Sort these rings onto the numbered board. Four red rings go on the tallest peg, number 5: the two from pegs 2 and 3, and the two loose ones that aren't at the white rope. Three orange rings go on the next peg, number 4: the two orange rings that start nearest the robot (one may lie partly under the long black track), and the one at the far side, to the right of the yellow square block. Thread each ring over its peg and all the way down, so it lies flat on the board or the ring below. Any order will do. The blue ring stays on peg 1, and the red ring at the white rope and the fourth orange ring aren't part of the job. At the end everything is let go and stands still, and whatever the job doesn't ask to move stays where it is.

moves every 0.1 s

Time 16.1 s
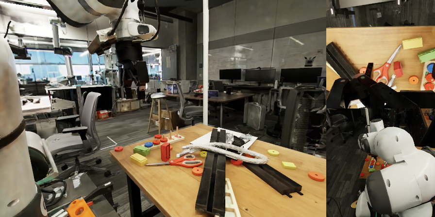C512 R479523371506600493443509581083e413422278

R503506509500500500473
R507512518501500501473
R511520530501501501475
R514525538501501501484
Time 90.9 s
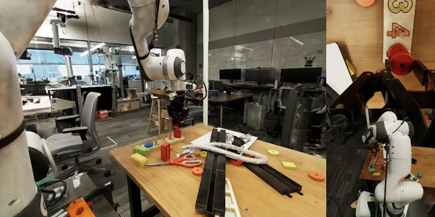C512 R517565439500600501443499582036e475440344

R500515500
R500515500
R500513500
R499511500
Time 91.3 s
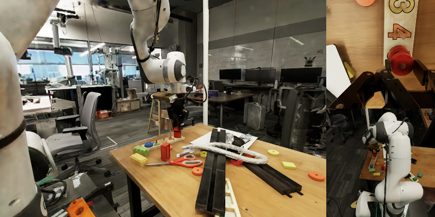C512 R517568439500600501443499582036e475441344

R499510500
R499508500
R499507500
R500506500
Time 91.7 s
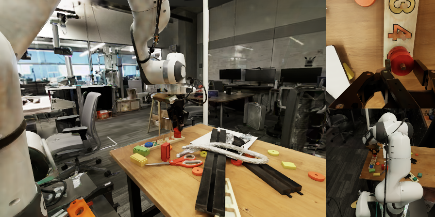C512 R517569439500600501443499582036e476442345

R500505500
R500505500
R500503500
R500503500
R500502500
R500502500
R500502500
R500502500
R500502500
R500502500
R500502500
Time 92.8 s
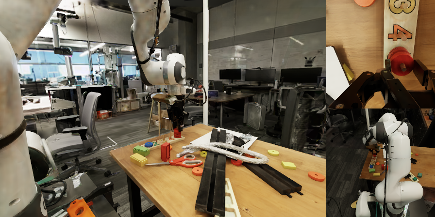C512 R517569439500600501443499582036e476442345

R500502500499500501520
R500502500499500501520
R500501500499500501520
R500500501500500500514
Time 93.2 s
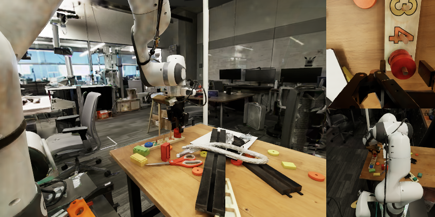C512 R516571438499600500443500582053e476443345

R501487502500497500506
R502475503501495500500
R499470497500487500500
R495467490499479500500
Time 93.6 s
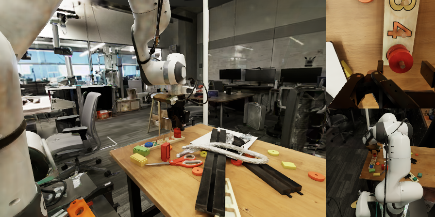C512 R517568440500600501439499579056e476442345

R490470480499474501500
R487474472498471501500
R485480465498470501500
R484483461498470501500
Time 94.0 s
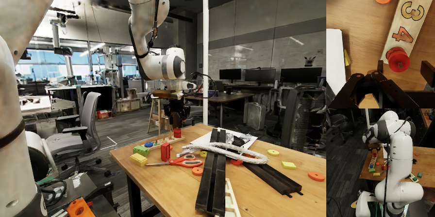C512 R515564437500600501420499560056e475438341

R483486461498469500500
R483487462499469500500
R484489464500469500500
R484490464501469499500
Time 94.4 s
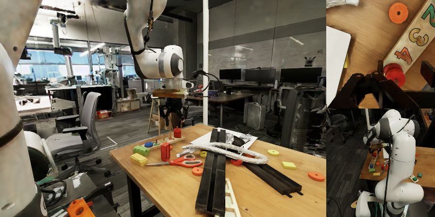C512 R511563429498600499406499535056e473434336

R485492465501469499500
R485493465501469499500
R486495466501469499500
R486497467501469499500
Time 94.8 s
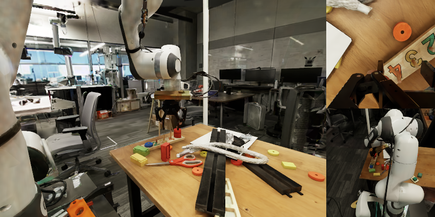C512 R507564421498600499400498506056e472431331

R488502469501470499500
R489506472501470499500
R492509478501475499500
R495510484501482499500
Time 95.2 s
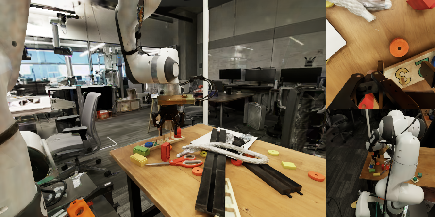C512 R505568415498600499402498481056e472429329

R497508489501487499500
R498507493501490499500
R499506496502492499500
R500506497502494499500
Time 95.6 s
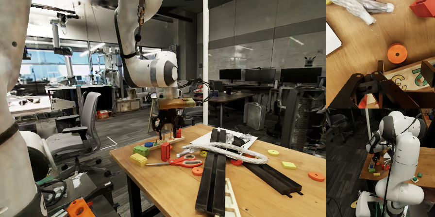C512 R504571413499600499404499473056e473430329

R501506497501496500500
R502507497501497500500
R503507497
R503504498
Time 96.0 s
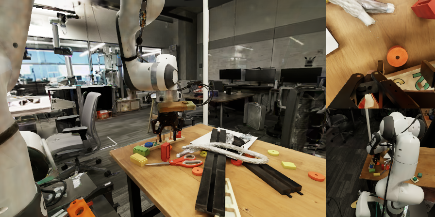C512 R503573413499600499404498472056e474431330

R502501499
R502498499
R502497500
R502496500
R502496500
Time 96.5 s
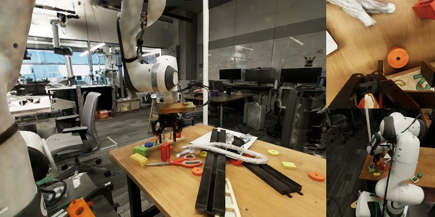C512 R504574413499600499404498472056e475431330

R502496499
R501497498
R501497498
R501497497
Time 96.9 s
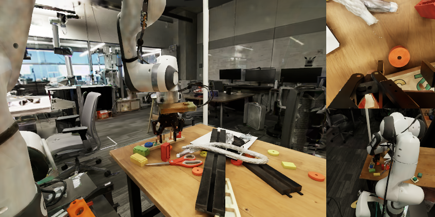C512 R504574413499600500405499470056e475431330

R500497497
R499497498
R498498498
R498499499
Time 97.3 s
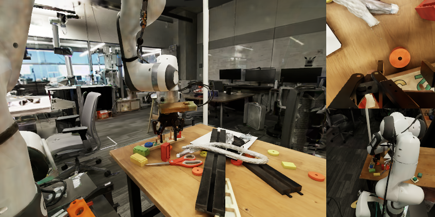C512 R504573413499600500405499470056e474431330

R498499499
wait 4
R501503502
R503505503
R503509503
R503512504
R503516504
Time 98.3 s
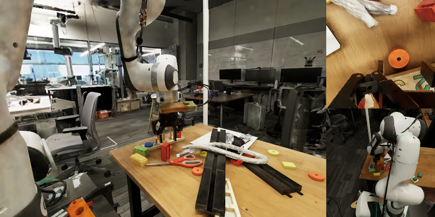C512 R504574412499600500405499470056e474431330

R503518504
R503517504
R502517503
R501516503
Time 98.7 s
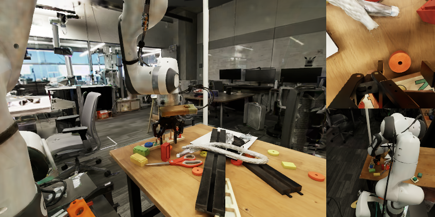C512 R504576412499600500405499469056e476432330

R500514503
R500513502
R500511503
R500510503
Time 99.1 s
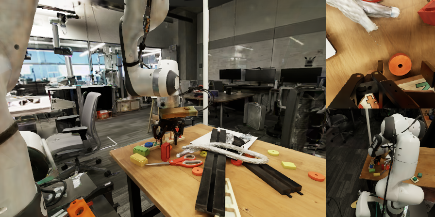C512 R504578412499600500405499469056e477433331

R500509504
R500508504
R500508504
R501508504
R501507504
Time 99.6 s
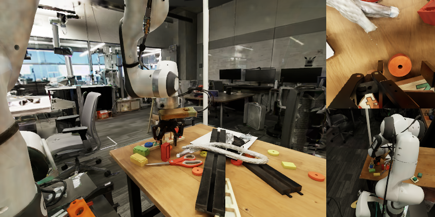C512 R504579412499600500405499469056e477433332

R501505504
R502502504
R503500504
R502499502
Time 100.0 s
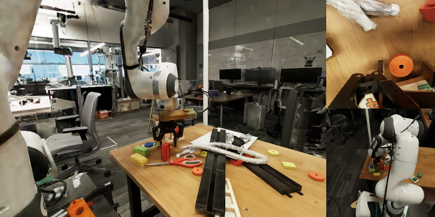C512 R504580412499600500405499470056e477434333

hold
hold
hold
hold
R500500499500500500460
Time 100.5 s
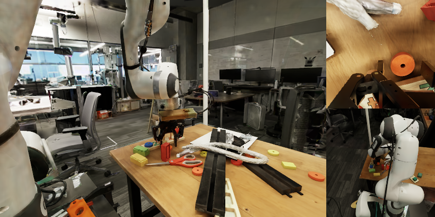C512 R504580413499600500405499470055e477434333

R500500498500500500460
R499500498500500500460
R499500498500500500460
R499499497500500500464
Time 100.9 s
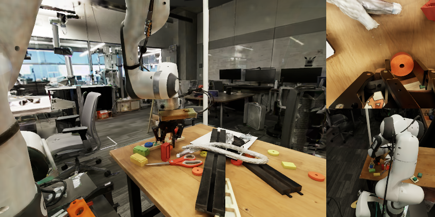C512 R504580413499600500405499470036e477434333

R499499497500500500464
R498490496500500500464
R498482495
R498463495
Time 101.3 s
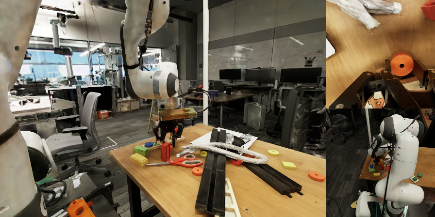C512 R505579413500600500405500470036e476433332

R497445494
R497445495499507501490
R497451495499513500490
R496465497499519501490
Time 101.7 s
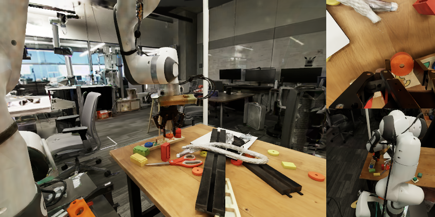C512 R506566414501600501402501478036e471428327

R495476500499524502490
R495484505499527502490
R496487509499528502490
R497489513500528502490
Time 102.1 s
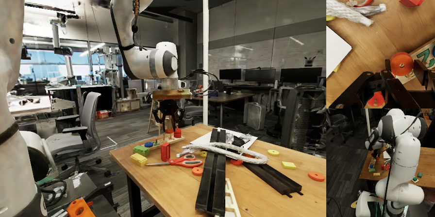C512 R506562416501600500400501504036e468427327

R498490515500528502490
R499492516500528502490
R499495517500528503490
R499498518500528503490
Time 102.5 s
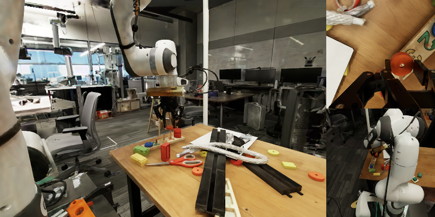C512 R507559420503600501405502531036e467427329

R499500519499529504490
R499502519499529504490
R499502520500529504490
R499504520500528504490
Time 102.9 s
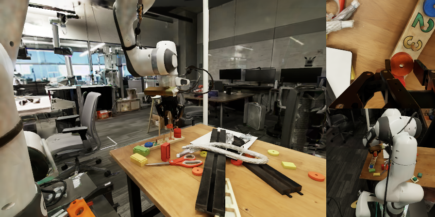C512 R508559425502600501418501556036e468429332

R499505519500528504490
R499507518499528503490
R498508516499526503490
R497507513499520503490
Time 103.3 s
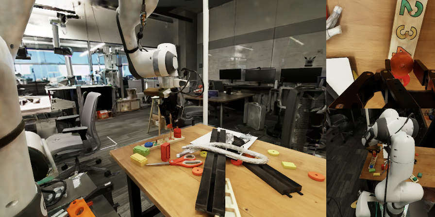C512 R508561430502600501435501576036e469432336

R497508509499513503490
R498508506499508503490
R498509505499505503490
R498508504499503503490
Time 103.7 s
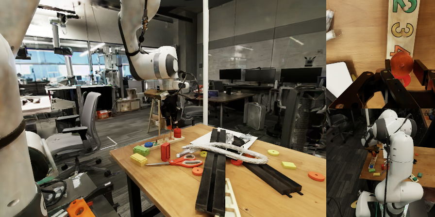C512 R509563431502600501441501581036e470434338

R497507504499502503490
R497506503500502503490
R497505502
R497504502
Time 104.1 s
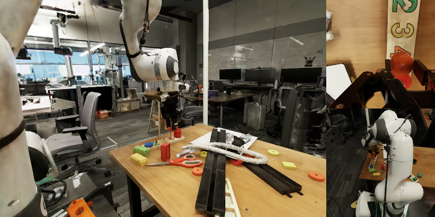C512 R509565431501600500442501582036e471435339

R497503503
R497502503
R497501503
R497501503
R496501503
R496501503
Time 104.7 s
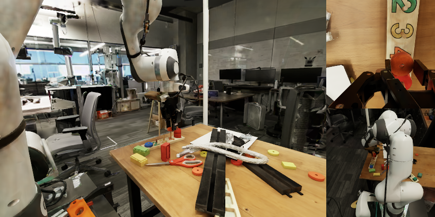C512 R508565432500600500443500582036e471435339

R497501502
hold
hold
hold
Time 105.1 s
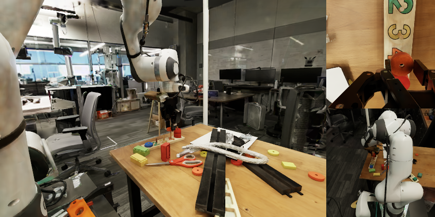C512 R508566432499600501444499583036e471435340

hold
R501501501
R502502502
R502503502
R502503502
R501502502
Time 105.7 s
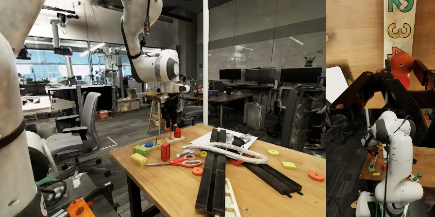C512 R508566433499600501444499583036e471436340

hold
hold
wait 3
R500501499
hold
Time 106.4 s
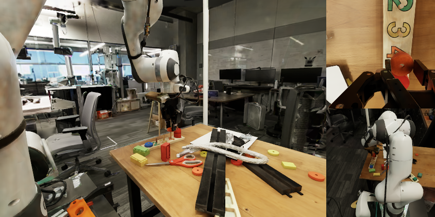C512 R508566433499600501443499582036e472436340

R500502499
R500503499
R501505500
R501507500
R501509500
R501510501
R501509502
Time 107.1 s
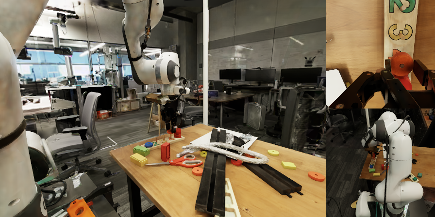C512 R508569432498600500443499582036e472437341

R501509503
R502510503
R502509503
R503510503
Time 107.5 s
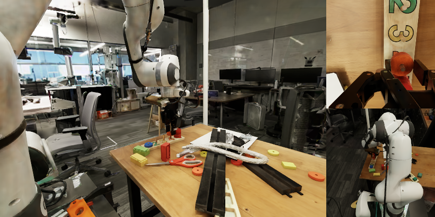C512 R508571432498600499443499582036e473438342

R503510503
R503510503
R503510503
R503510503
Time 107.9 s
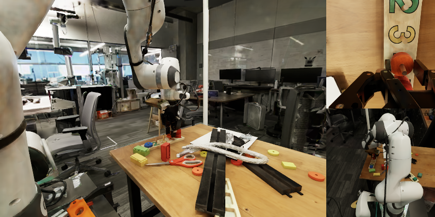C512 R508574432497600499443499582036e474439343

R503509503
R503507503
R503506503
R503505503
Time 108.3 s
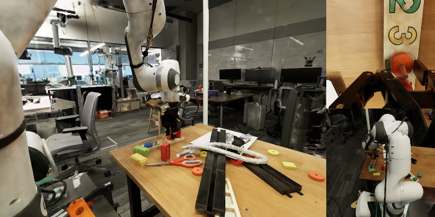C512 R507576432497600499443499582036e474440344

R503504502501499497490
R504503502501499497490
R504502502
R504502502
R504502502
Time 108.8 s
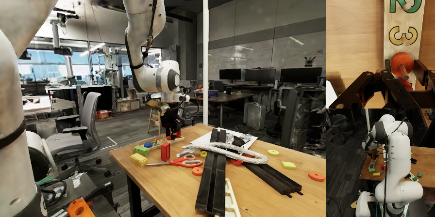C512 R508577432498600499443499582036e474441345

R503502502
R502501501
R501501501
hold
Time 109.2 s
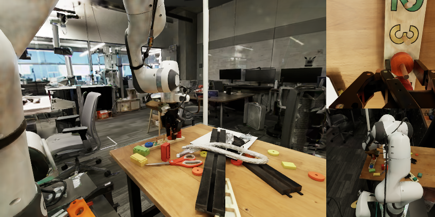C512 R509577433499600500442499581036e474441345

hold
hold
R499501499
R499501498
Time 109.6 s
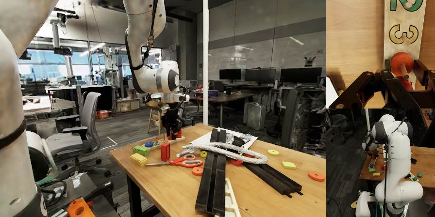C512 R509577433500600500443500582036e474441345

R499501498
R499501498
R499501498
R499501498
R499501498
R499501498500500500514
R499501498500500500514
R499500498500500500514
